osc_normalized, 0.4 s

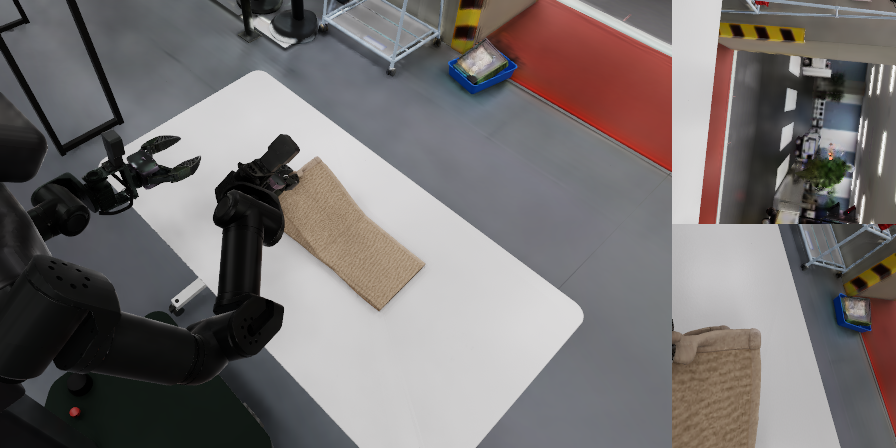R 592 22 130, 72 22 -65, -1 -94 -34, 9. L 475 243 148, 99 -5 -9, -4 -99 12, 96. Camera 66 -680 1168, 40 41 -82, 72 -69 0

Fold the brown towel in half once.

[-0.001, 0.083, -0.456, 0.000, 0.000, 0.000, 1.00, 0.000, 0.000, 0.000, 0.000, 0.000, 0.000, -1.00]
